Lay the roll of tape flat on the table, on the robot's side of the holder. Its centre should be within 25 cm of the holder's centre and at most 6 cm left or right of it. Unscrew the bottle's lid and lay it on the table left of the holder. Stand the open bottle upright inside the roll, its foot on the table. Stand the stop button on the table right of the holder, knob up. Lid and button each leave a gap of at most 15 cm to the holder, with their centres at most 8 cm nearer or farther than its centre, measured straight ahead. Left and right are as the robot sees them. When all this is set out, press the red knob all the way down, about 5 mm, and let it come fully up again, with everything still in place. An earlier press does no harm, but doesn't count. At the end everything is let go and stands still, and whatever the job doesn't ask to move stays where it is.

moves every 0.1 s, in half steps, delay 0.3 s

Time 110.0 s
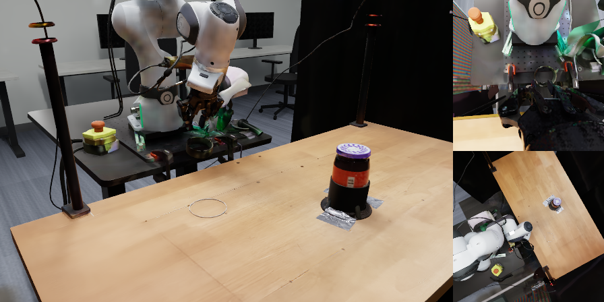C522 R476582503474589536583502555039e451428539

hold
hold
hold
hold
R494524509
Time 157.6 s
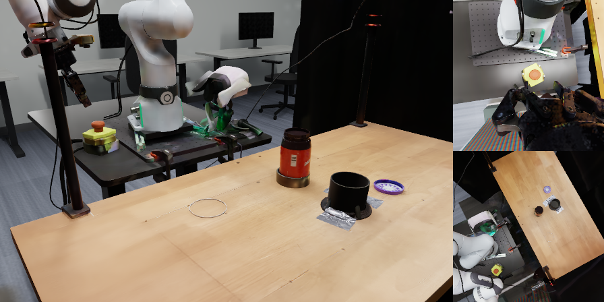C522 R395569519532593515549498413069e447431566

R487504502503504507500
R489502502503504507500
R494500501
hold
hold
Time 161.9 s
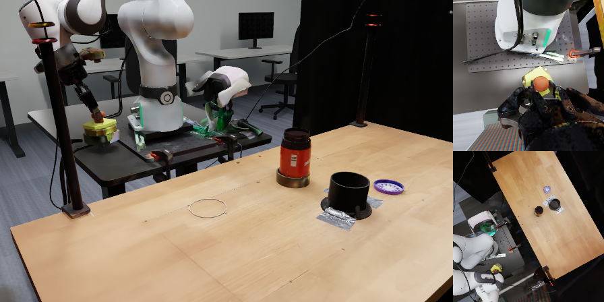C522 R402577521532593519552499414042e443430563

R598408378485428516490
R617426393488424512490
R640450414491422506490
R653466429493420503490
R663480432496424499490
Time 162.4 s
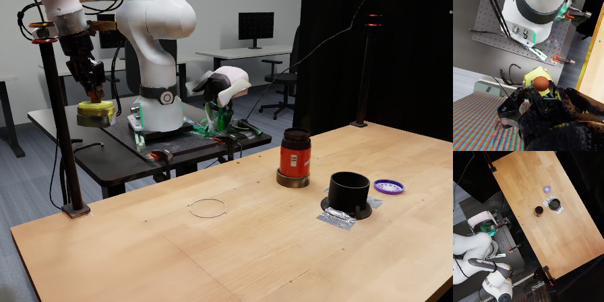C522 R414556497512598519585500447042e449437581

R665490431498428500490
R660498416500436498490
R653502398502444498490
R646508380508454499490
R642514368510460502490
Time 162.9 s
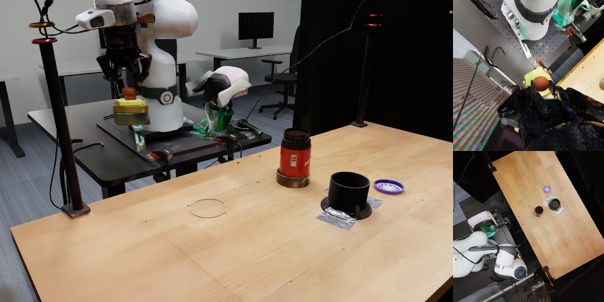C522 R443553485501598518600501491042e441436579

R641520355514466503490
R640526349514470503490
R640528347516472503490
R640530345514474503490
R642528345513476504490
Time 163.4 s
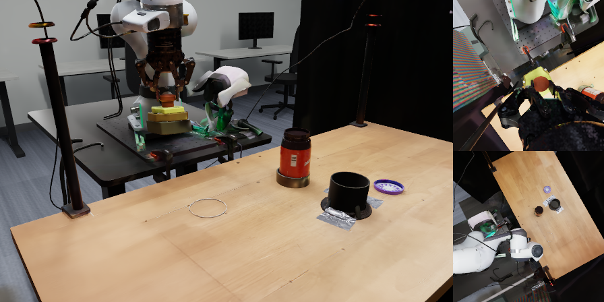C522 R466554468496598520599501515042e442429555

R642526349515476505490
R643520353515476505490
R643518353516476503490
R643516353516476503490
R643516351513476504490
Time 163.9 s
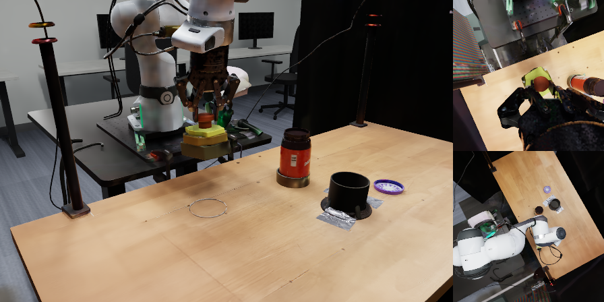C522 R490560443490596524595502531042e457433521

R636528356511476504490
R630540359511478506490
R599560384507484507490
R570576405505488507490
R541568430501492508490
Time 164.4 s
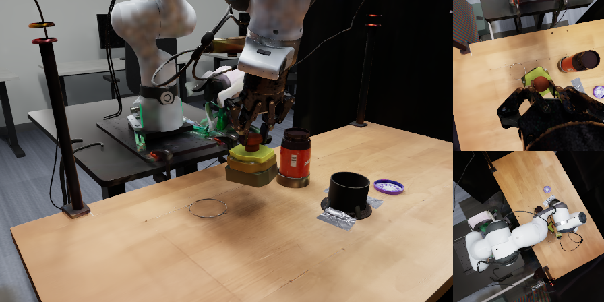C522 R517566418486594531589498546042e472452495

R523552451499494508490e539584464
R514530468497496508490
R508514477497496508490
R509506483497496508490
R506508487497496506490
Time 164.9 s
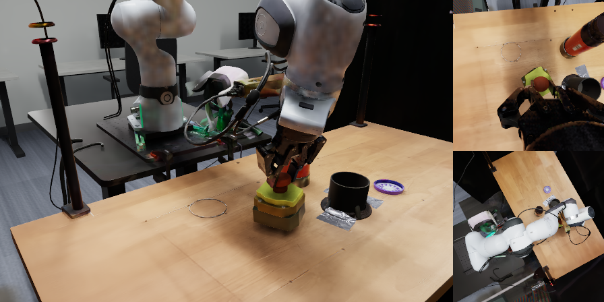C522 R525581408485593533588497548042e480470482

R506508489497496506490
R504506491497496506490
R504502491497496506490
R504502491497496506490
R506502491495496505490
